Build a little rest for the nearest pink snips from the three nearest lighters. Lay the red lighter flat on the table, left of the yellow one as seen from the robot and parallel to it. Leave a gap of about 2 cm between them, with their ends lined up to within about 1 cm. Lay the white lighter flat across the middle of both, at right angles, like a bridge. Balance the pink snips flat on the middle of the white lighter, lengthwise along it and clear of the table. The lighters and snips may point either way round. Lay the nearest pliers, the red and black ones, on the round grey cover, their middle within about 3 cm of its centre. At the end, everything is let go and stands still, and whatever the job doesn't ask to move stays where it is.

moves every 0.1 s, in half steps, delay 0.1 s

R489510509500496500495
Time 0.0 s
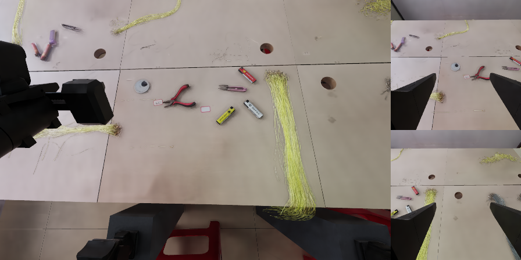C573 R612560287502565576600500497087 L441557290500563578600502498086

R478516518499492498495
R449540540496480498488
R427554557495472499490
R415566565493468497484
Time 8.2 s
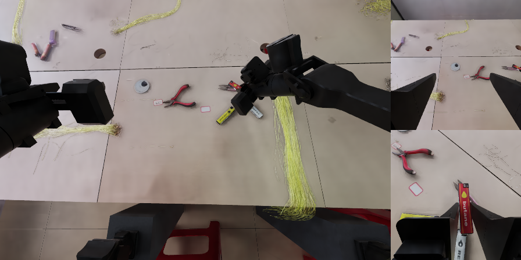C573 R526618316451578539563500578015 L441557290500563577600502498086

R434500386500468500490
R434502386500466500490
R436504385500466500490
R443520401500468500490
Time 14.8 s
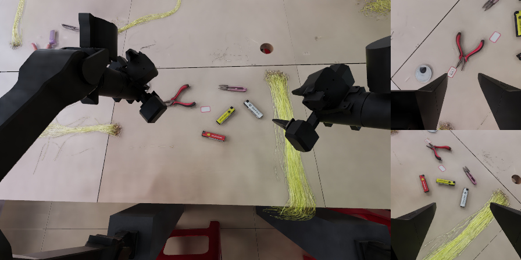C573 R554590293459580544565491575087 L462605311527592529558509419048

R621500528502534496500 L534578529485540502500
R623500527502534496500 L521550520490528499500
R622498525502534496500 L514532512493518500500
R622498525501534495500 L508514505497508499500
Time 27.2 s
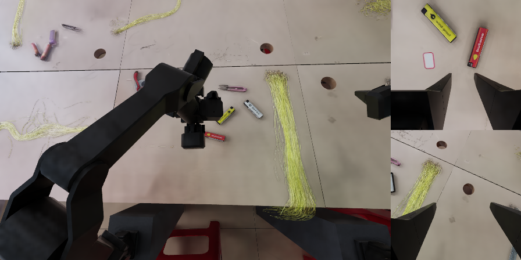C573 R605590304492581559592484535087 L499618288519598500489502401035

L541500471500530500500
L526502482497520499500
L513498495499510498500
L504500500
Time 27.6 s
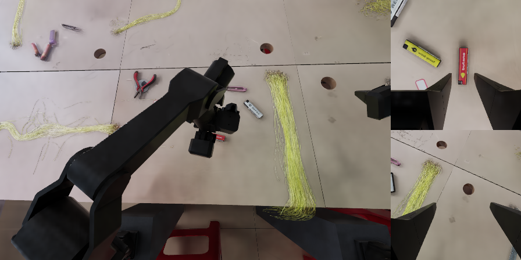C573 R605590304492581559592484535087 L505618284519598496474501403035

hold
hold
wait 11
L503508498
L504516495
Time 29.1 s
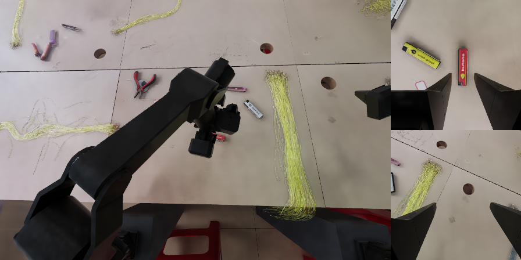C573 R605590304492581559592484535087 L505619284520598496474501403035

L506528494
L507538496
L503538498
L502534499501502502500
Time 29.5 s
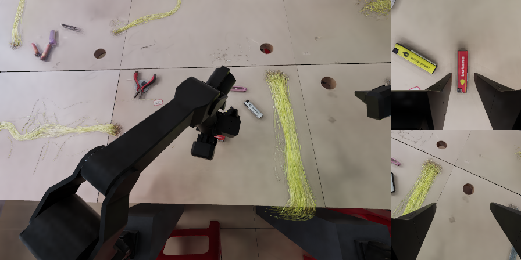C573 R605590304492581559592484535087 L506625283520598496474501404035

L502522499
L501514502
L500506500500500500465
L500502500500500500465
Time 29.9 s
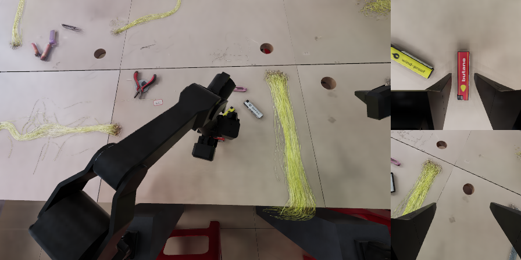C573 R605590304492581559592484535087 L506628283519598496473502404021

L499502498498500501480
L500500500500500500486
L500500500500500500486
L499502498500500500486
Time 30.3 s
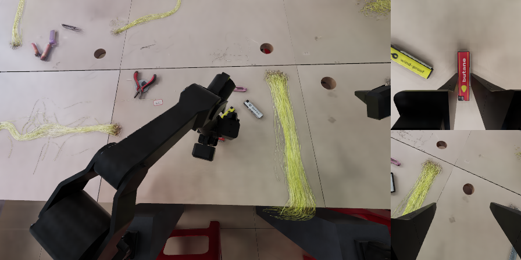C573 R605590304492581559592484535087 L506628283519598496473501404015

hold
hold
L499492503
L500484500
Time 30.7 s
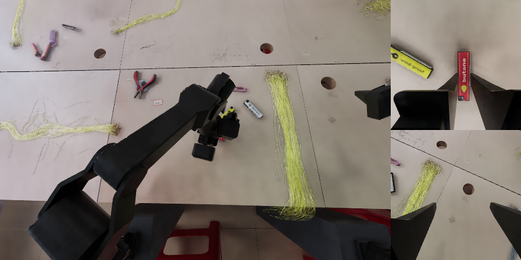C573 R605590304492581559592484535087 L506628283519598496473501404015

L501460502
L501442502
L503456512
L504482519
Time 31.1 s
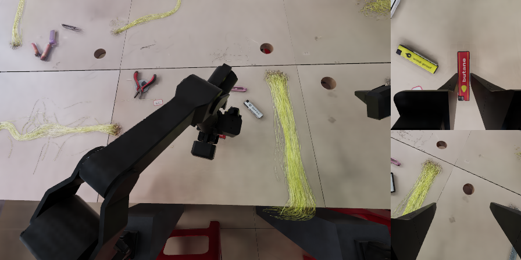C573 R605590304492581559592484534087 L506619284520598496474502404015

L502498515
hold
hold
hold
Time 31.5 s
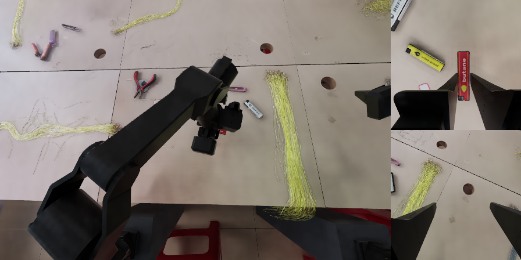C573 R605590304492581559592484535087 L506619286519598496474501403015

hold
L500500504500492500490
L498500508498486501490
L497498518499466503490
L496498528499450503490
L495498531500444500490
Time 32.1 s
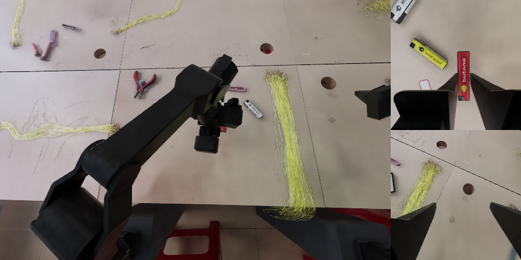C573 R605590304492581559592484535087 L506619289518598500494501400015

L493500532500444500490
L493502532500446500490
L493502532502446499490
L492504530501444497490
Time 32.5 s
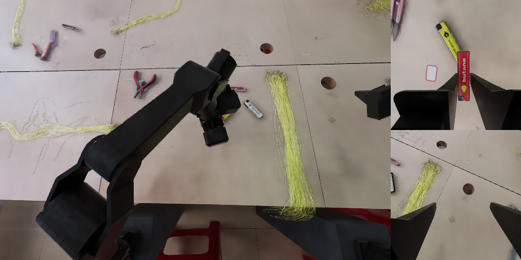C573 R605590304492581559592484534087 L505620295516598507532501405015

L495504531501444497490
L496504528502452496490
L495502524502460496490
L498502515501472497490
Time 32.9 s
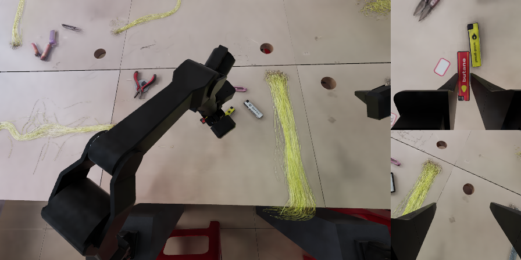C573 R605590304492581559592484534087 L504621300515598514561502421015

L496502509499482498490
L499500505502492499490
hold
hold
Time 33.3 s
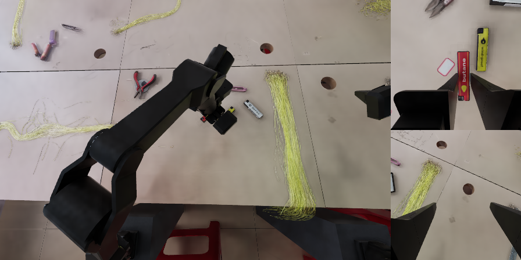C573 R605590304492581559592484534087 L503621301514598515568502426015

hold
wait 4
L511504510
L520512518
L532520530500502500490
